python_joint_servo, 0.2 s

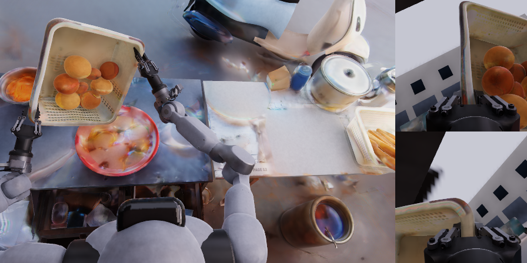R joints -3 75 -40 56 100 30 -23, 784 55 356, 75 49 44, 66 -54 -53, 24. L joints -10 -8 88 -98 -32 -44 -54, 560 418 280, 95 -14 29, 1 -90 -44, 24. Camera -6 0 1096, 47 -18 -86, -10 -98 16
right.servo_j([-0.052, 1.311, -0.700, 0.973, 1.738, 0.519, -0.398])
right.gripper.move(0.024)
left.servo_j([-0.169, -0.142, 1.529, -1.709, -0.558, -0.766, -0.941])
left.gripper.move(0.024)

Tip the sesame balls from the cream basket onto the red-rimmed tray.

right.servo_j([-0.060, 1.307, -0.689, 0.981, 1.723, 0.507, -0.397])
right.gripper.move(0.000)
left.servo_j([-0.159, -0.149, 1.531, -1.706, -0.538, -0.766, -0.973])
left.gripper.move(0.000)
